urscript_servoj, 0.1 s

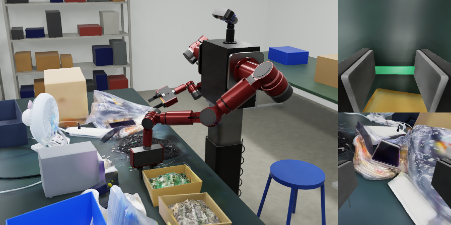R joints 52 -92 78 115 -51 -15 -153, 286 -440 136, 92 -2 -39, 10 -95 29, 78. L joints -135 -106 131 -37 -23 76 49, 530 212 17, 3 -11 -99, -100 -8 -2, 39. Camera 945 1676 884, -32 -88 -34, -94 34 0
servoj([0.9089, -1.6058, 1.3659, 2.0145, -0.8893, -0.2650, -2.6660]) # right
rq_move(1) # right
servoj([-2.3615, -1.8425, 2.2938, -0.6415, -0.4099, 1.3342, 0.8570]) # left
rq_move(129) # left

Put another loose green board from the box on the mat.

servoj([-2.3581, -1.8365, 2.2935, -0.6713, -0.4084, 1.3560, 0.8477]) # left
rq_move(135) # left
